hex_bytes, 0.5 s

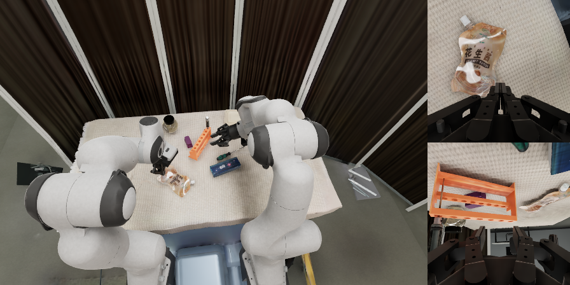R -7 1012 716, -85 53 1, -3 -4 -100, 40. L -251 1016 530, -1 99 -14, -39 -13 -91, 1. Camera 1158, 0 82 57, 100 1 0

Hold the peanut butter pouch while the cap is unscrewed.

832AF9A266E29207B08828236B8A7B79A8529C1FEA
